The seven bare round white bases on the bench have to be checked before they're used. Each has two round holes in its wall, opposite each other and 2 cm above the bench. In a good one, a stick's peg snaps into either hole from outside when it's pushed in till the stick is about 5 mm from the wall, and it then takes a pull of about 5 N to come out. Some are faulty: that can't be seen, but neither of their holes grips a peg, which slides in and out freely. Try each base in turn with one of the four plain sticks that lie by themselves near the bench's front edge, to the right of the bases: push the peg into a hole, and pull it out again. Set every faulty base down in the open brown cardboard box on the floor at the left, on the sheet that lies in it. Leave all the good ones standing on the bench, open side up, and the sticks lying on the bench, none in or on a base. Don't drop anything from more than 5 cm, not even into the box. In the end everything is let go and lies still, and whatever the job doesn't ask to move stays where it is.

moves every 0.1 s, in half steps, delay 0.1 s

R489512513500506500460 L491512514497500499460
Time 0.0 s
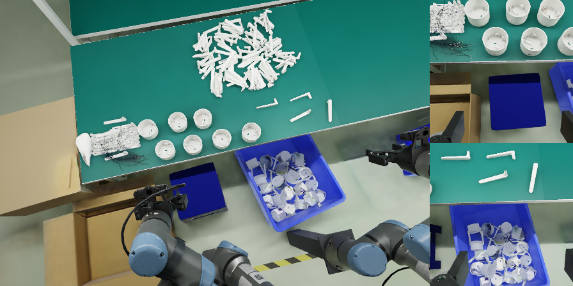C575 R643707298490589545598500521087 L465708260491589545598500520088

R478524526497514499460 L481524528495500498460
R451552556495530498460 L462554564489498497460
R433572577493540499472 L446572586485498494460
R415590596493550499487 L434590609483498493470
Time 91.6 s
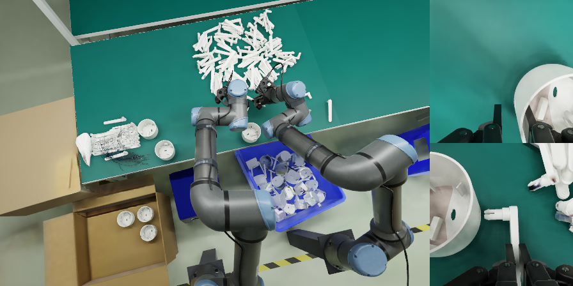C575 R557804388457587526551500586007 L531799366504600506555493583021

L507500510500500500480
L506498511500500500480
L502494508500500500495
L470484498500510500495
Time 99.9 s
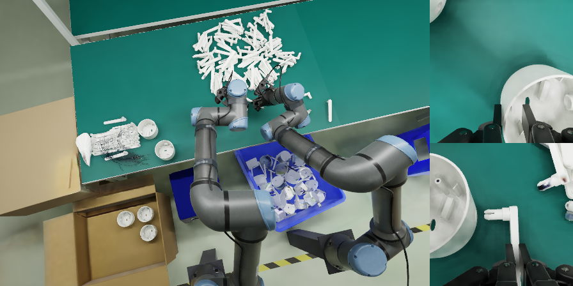C575 R555804386457587526551500586007 L531799366504600506554493584021

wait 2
R499500498
R498500496
R493500488
R490500481
R484500470
R483500468
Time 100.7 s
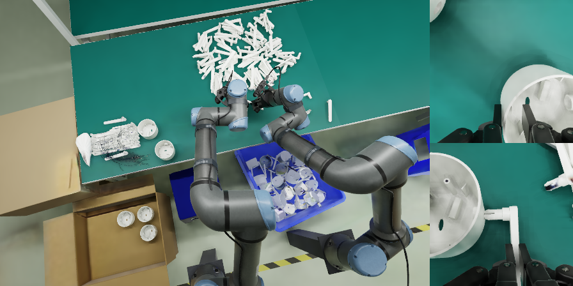C575 R554804382457587526551500586007 L531799366504600506554493584021

R482500471
R486500478
R491500487
R496500493
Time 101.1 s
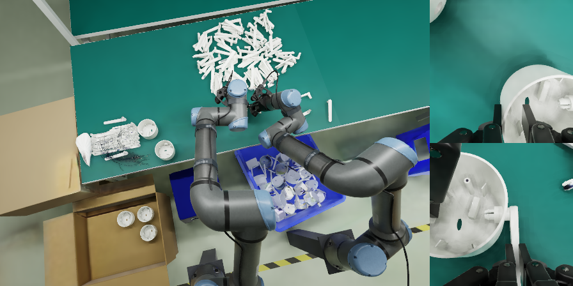C575 R551804378458587526552499586007 L531799366504600506554493584021

R496500497
R496500497
R496500497
R496500497
R496500497
R496500497
R496500497
R496500497
R496500497
R496500497
R496500497
R499500503
R502500508
R509500520
R519504531
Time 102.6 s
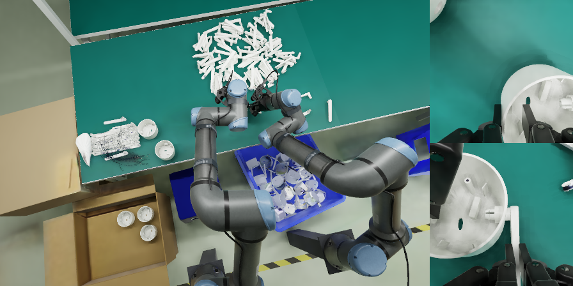C575 R552803380457587526551500586007 L531799366504600506554493584021

R524504540
R524504540
R521504534
R520506528
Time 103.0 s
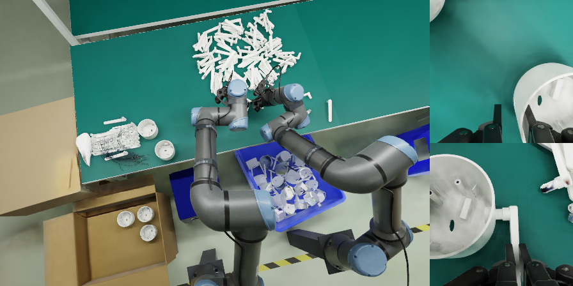C575 R555803386457587526551499586007 L532799367504600506555493584021

R510504515
R506504506
R502504499
hold
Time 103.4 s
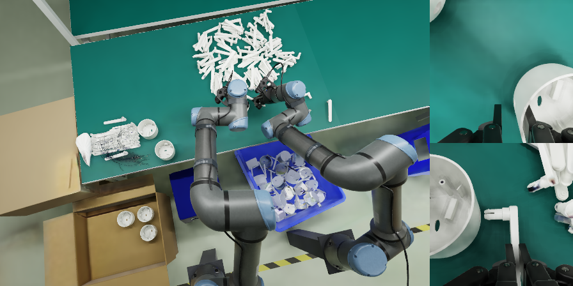C575 R557804388457587526551500586007 L532799367504600506555493584021

hold
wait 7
R502504504 L502500504500500500480
R504506507 L505500509500500500480
R507512512 L507494512500500500480
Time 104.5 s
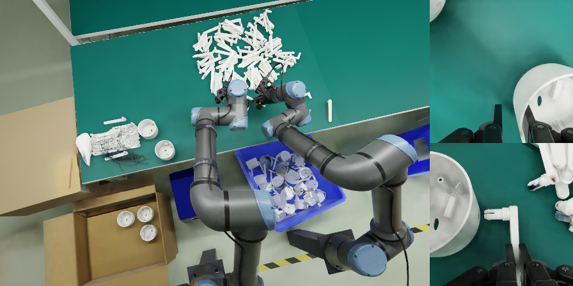C575 R557804388457587526551500586007 L532799367504600506554493584013

R508512514 L508488511500502500495
R505512509 L506462503500512500495
R501506506 L503440496500522500495
R498502501500498500521 L501438486502548499495
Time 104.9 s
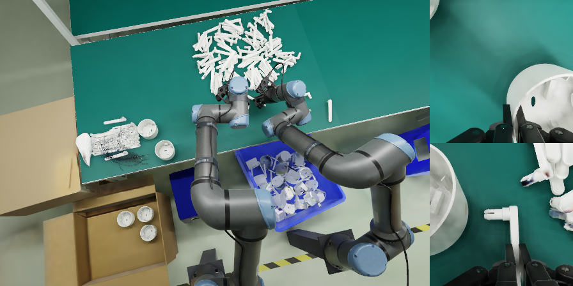C575 R558807390457587526551500586007 L533795367504600504560494580005

R498500501500498500521 L500450479503570501495
R500490500500500500521 L504480473502590499495
R501480502500500500511 L505498472500596500495
R504448507 L513510473500600500495
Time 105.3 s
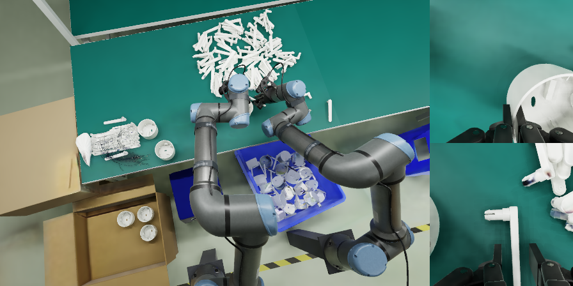C575 R558806390457587525551500586027 L533790363507600502591493542005

R507418512 L515512474502602499495
R514402526501500502540 L525510475502602499495
R522406536501500502540 L530510475502600499495
R520434532500500500540 L536510474500600500495
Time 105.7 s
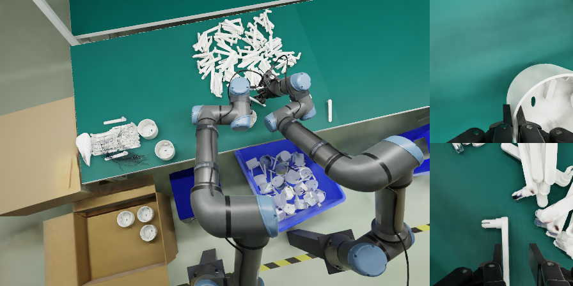C575 R561792394457587525550500586040 L537793359507600498598493479005

R512456523500500500540 L539512472500600500495
R505482509500500500536 L542512473500596500495
R501488506503500501523 L540518474502588499495
R500496500500500500511 L530522479500562500495
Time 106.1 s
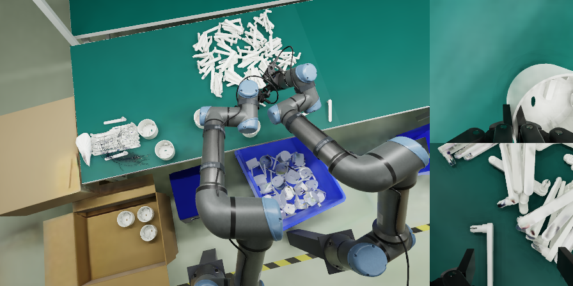C575 R562787397457587525550500586087 L544795353505600494568492427005

R498496501 L520524487500540500495
R497494499 L509518495500516500495
R498494501 L504514498500508500495
L502506499502500499520
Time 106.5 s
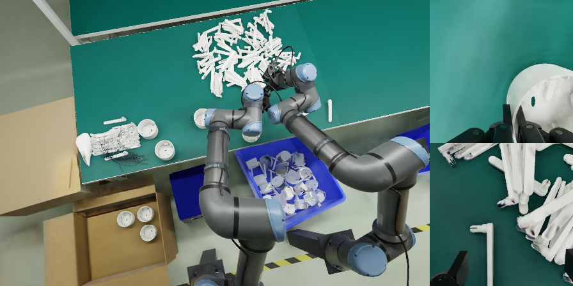C575 R562787397457587525550500586087 L546799352504600493555492417005

L501502502500500500520
L501500502500500500520
L502496504500500500508
L502500499
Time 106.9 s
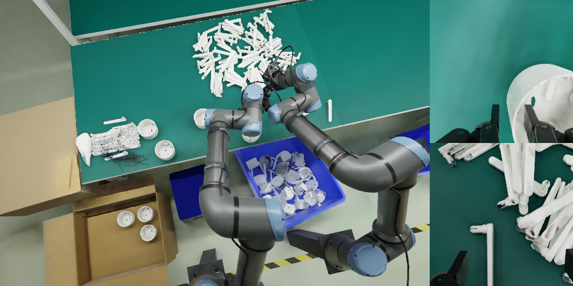C575 R562787397457587525550500586087 L546799352504600493555492417025

hold
hold
L501496502
L501496502
hold
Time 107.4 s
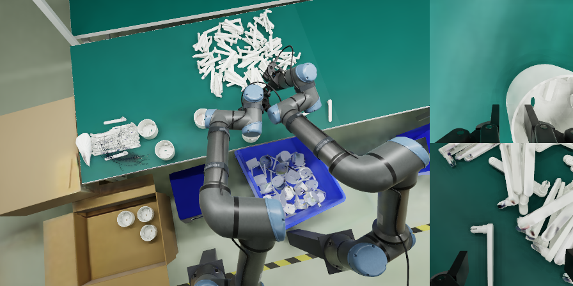C575 R562787397457587525550500586087 L546799352504600493555492417025

hold
hold
L500482500
L500464500
L495426496
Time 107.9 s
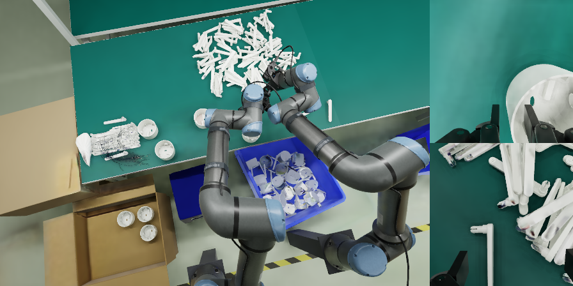C575 R562787397457587525550500586087 L546796352504600493555492417025

L495444496
L495468498
L496502502
L498502501
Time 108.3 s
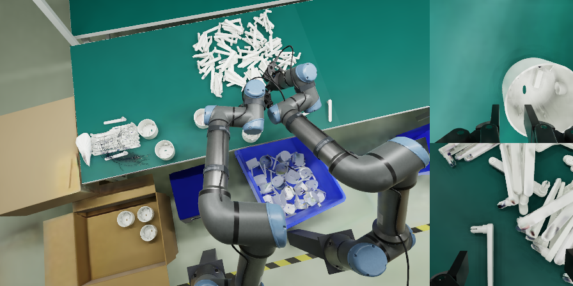C575 R562787397457587525550500586087 L546789351504600494555492417025

hold
L497504499
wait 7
R513492500 L487492498500500500540
R527484499 L475486495500500500540
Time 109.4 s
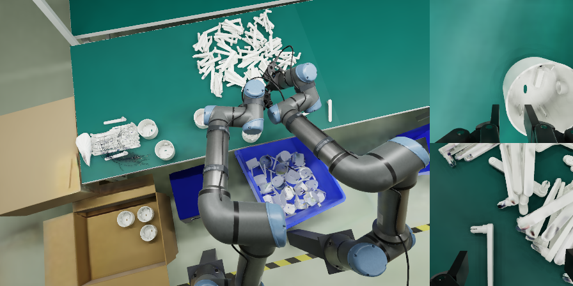C575 R562786397457587525550500586087 L545789351504600493555492417026

R558466498 L443466487500500500540
R579452498 L422450483503500501540
R595442499 L404440479503500501536
R593442500 L404440479500500500524
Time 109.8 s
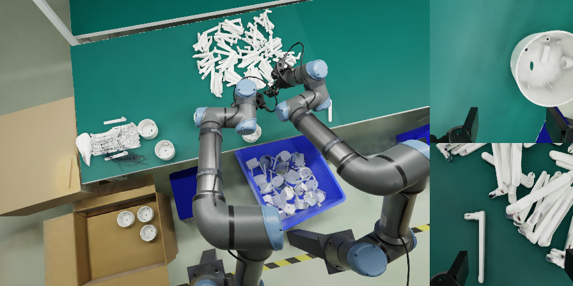C575 R575778396457587525550500586087 L533783348504600494555493417077

R572456499 L423450485500500500511
R551470497 L443462487
R524488498 L474480494
R512496498 L487488498
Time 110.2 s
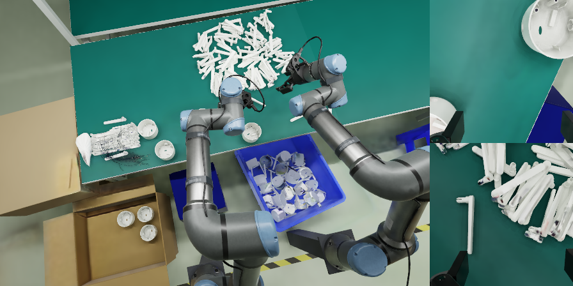C575 R585772396457587525551500586087 L521776346504600494555493417088

L500496500
L500496500
L500496500
L500496500
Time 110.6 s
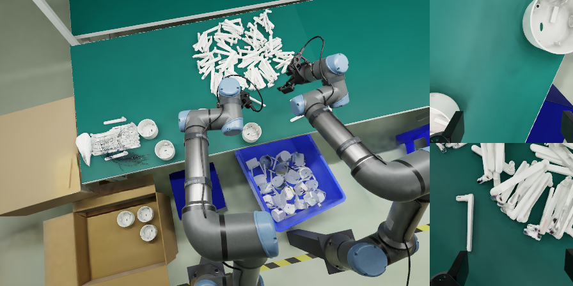C575 R585772396457587525550500586087 L521776346504600494555493417088

L500496500
hold
hold
hold
